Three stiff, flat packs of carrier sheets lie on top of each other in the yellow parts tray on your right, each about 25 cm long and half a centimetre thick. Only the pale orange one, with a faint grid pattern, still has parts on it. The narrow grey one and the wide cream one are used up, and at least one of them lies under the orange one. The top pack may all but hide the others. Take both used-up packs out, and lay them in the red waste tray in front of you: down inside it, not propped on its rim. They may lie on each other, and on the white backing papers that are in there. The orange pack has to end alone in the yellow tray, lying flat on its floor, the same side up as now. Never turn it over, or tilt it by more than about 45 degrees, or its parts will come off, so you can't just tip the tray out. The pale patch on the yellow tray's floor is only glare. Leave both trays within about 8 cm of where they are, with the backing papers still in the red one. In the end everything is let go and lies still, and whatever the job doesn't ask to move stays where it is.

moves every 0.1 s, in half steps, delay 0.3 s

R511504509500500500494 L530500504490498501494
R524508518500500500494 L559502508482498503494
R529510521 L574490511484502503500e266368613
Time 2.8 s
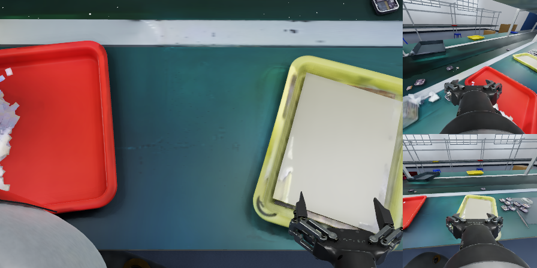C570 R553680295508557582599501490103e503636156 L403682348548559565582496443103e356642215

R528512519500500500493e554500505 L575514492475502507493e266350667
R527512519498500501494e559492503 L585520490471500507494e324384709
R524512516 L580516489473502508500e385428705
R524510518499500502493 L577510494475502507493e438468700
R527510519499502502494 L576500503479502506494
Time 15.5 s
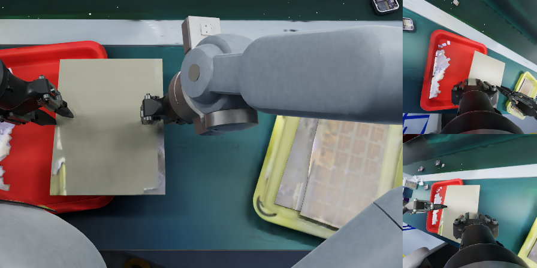C570 R479695329465592518593533515030e562563284 L442694329530595511590468531028e330611314

R411494503498488507500 L441496499501490498500
R413494503499488504500 L446496499501490498500
R417494502497488505500 L451496498501492498500
R417494502497488505500e477540534 L449498498501492498500
R434502501499490504500e490552524 L465508496
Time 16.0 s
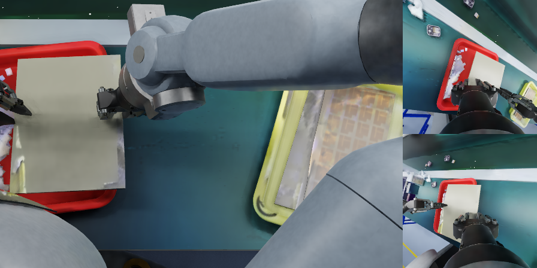C570 R463696331463592513592533522030e555568293 L427694330529595514586468540028e321597302

R449512498498494507500 L482520495499498498500
R470524496498496507500 L498528494
R478524496500498506500 L503530497
R483518492e512544499 L510522497
R486512494e515544495 L508518498
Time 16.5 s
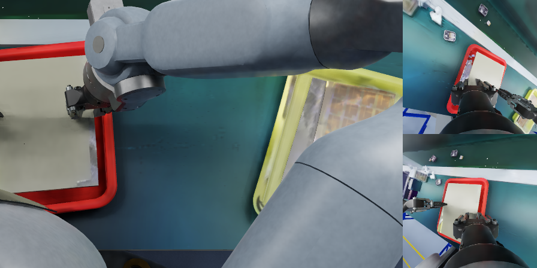C570 R453701332462592510590535527030e551577300 L417699330527595516584468544028e318587295

R486512496 L506516498
R486510496 L506516498
R486502496 L506508498
R491500497 L504506499
R493502498e510522493 L502508499
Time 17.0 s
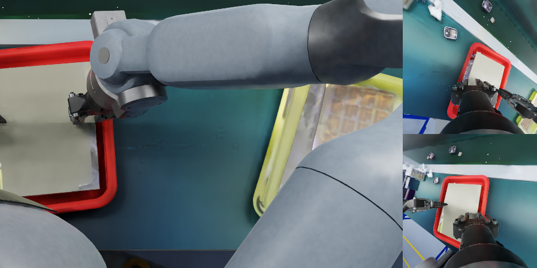C570 R453705332461592510590535526030e552583300 L417704330528595516584468544028e318589297

R495504497e512524492 L499510498
R499500498 L494506495
R502494501 L491502497
R502494501 L491500497
R502496501 L493502496
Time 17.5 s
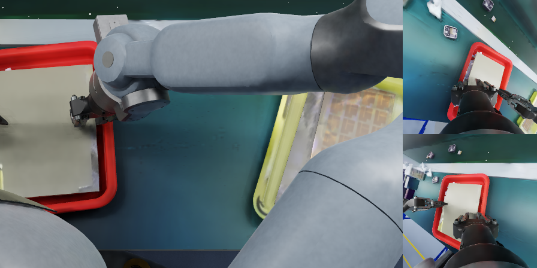C570 R453707331460591509589536527030e553586299 L417705330529594516584467544028e318589297

R501496502 L494502495
R501496502 L494502495
R501496502 L494502495
L496502495
L497502497
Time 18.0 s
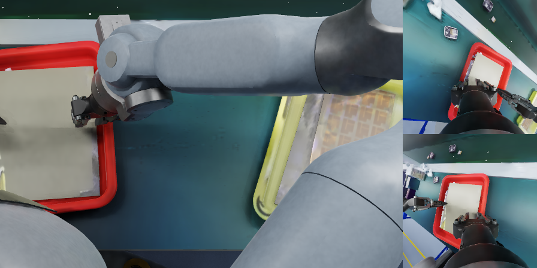C570 R454706331460591509589537527029e554586298 L416705330529594516584466543027e318588296

hold
hold
hold
hold
R504480501 L496480499
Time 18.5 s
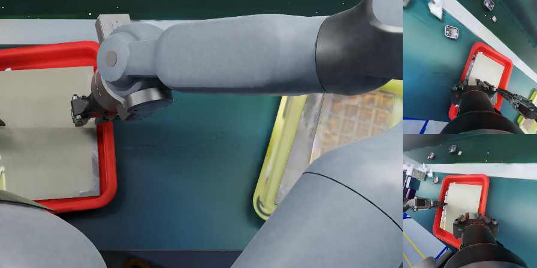C570 R454706331460591509589537527029e555585297 L416705329529594516584467543027e318587296

R509460502 L491460498
R525448499502504499500 L520448504501504498500
R541450492502506499500 L549446502503508497500
R554470486502508499500 L571464502503512495500
R562490484502510499500 L579482498503512495500
R557500481500510500500 L571492502503510497500
R556498484500510500500 L569492500503512497500
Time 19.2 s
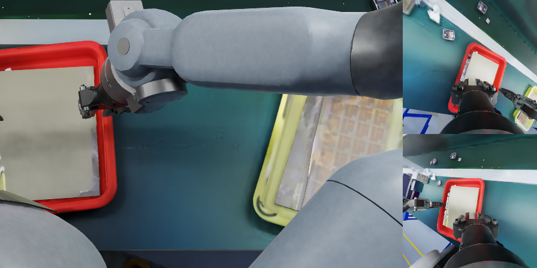C570 R462695331460591512590536524029e561579290 L421695328530594514586467539027e319589297

R561498486502510499500 L573492501501512496500
R557498487502510499500 L568494503501510496500
R554498486502510499504 L569494507503510497500
R558498485502510499500 L572496504503510497500e547588538
R556500485502510499500 L570494502501510496500e546582530
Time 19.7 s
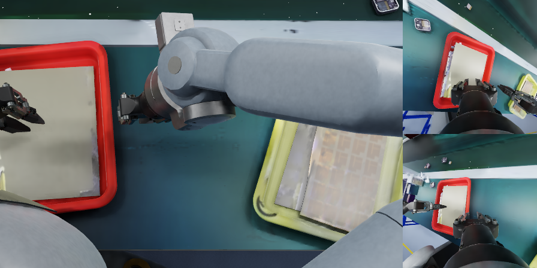C570 R477695327462591517592535516029e571576277 L439694326534593511589465530027e325608308

R556498485502508499500 L566498497499510496500
R560498484500510500500 L570498502501510498500
R557500487500510500500 L567496501501510498500
R555500488502510499500 L567496501501510496500
R561500486502510499500 L571498502501510496500
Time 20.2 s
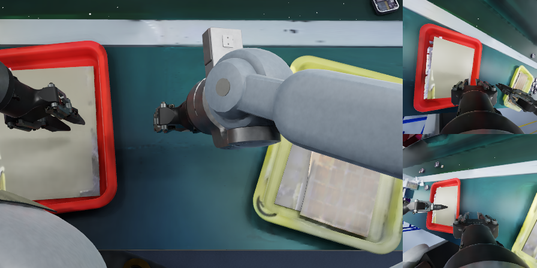C570 R493694324465591522594534509032e579575261 L458694326537593508591462520027e339627318

R557500487500510500500e511490447 L565498502501510498500
R557500489502510499500e508490450 L565498502501510498500
R562500490501510498500 L569498500501512498500
R557500487499510498500 L566498499501510498500
R555500490502510499505 L567498501501510498500
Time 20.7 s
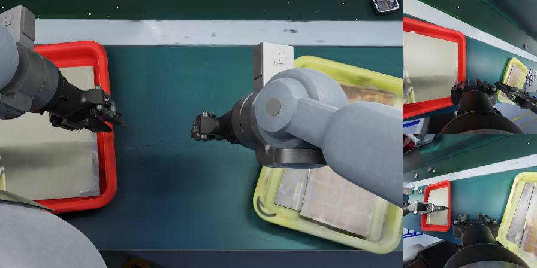C570 R507694321467591526594534502032e583575247 L473693325540592505591460512027e353636326

R564500490502510499505 L571500500499510498500e567502536
R560502491502510499500 L565500502501510498500e561494536
R561502494502512499500e500498452 L564500506501510498500
R562502490502512499500e498498451 L571500500499510498500
R562502492501510498500 L569498500499510498500
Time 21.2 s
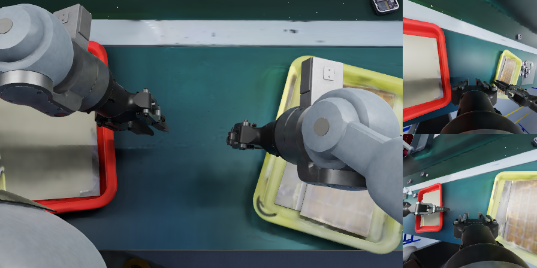C570 R522694318470590530594533494037e585576230 L492693323542591501591458501027e371641334

R560502491501510498500 L566500499501510498500
R564502491501512498500 L569502500501510498500e563492521
R560502491502510499500 L566502499499510498500e560488520
R560502493502510499505e494510458 L566500503499510498500
R564504491502512499505e492512459 L570502502499510498500
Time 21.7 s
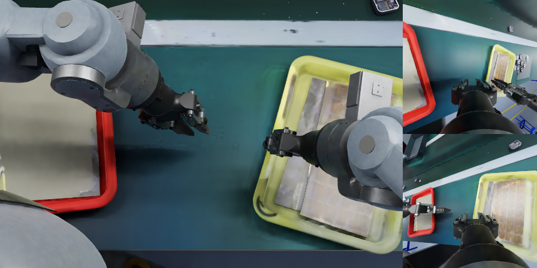C570 R536694315474591534594532487037e584579219 L508693321544590497589456493027e385642338

R560502493501510498500 L566500499501510498500
R560502493502510499500 L567502501501510498500
R565502493502512499500 L571502500499510498500
R562504492502512499500 L567502501499508498500
R560504493501510498500 L565502502499508498500
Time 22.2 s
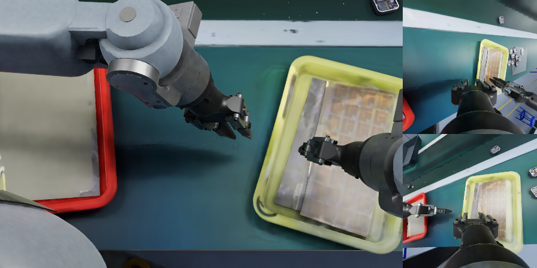C570 R550694313477590537593531481041e582584207 L524694320545589492587454483027e401641340

R561502494501510498500 L567502501499510498500
R558502491502510499500 L563500500499510498500
R535506485498506501500 L538502503
R531508485496506501500 L530502504500502500500
R528508490 L532500501499504498500
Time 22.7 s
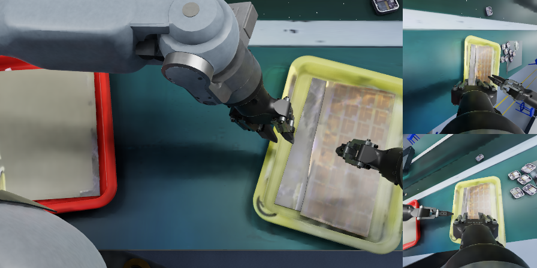C570 R565694312482589542591531473041e580591198 L541694319546588487584452475027e415640340

R531506491498504501500 L535498500
R526506490 L526500503500504500500
R519506492498504501500 L523498501
R515506494 L520498503
R513504496 L515498502499502498500
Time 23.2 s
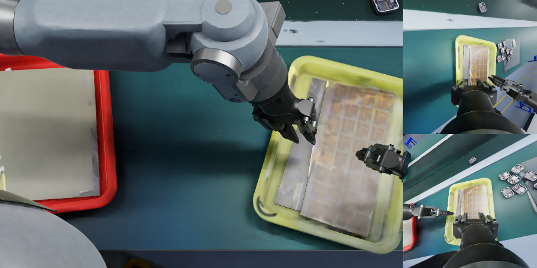C570 R572695310484589542590530470041e579591197 L548695318546588485583452472027e423639339

R513504496500502500500 L513498500
R513504494 L513498502
R513504494 L516496499500502500500
R510502497499502498500 L513498500
R506504498 L507498502
